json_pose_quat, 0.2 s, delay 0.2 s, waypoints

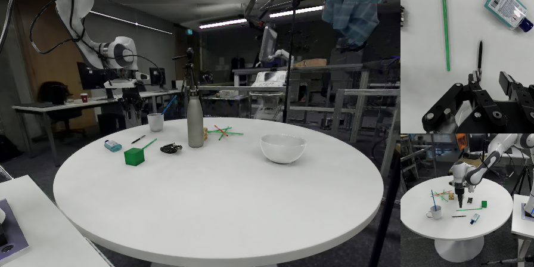R 580 270 125, -1 0 -100, -44 90 0, 40. Camera 61 -568 304, 74 61 -28, 63 -78 -3
{"arm": {"position": [0.580, 0.270, 0.125], "rotation": [0.003, 0.226, -0.974, -0.001], "gripper": 0.040}}

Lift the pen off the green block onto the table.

{"arm": {"position": [0.582, 0.270, 0.124], "rotation": [0.006, 0.224, -0.975, 0.002]}}
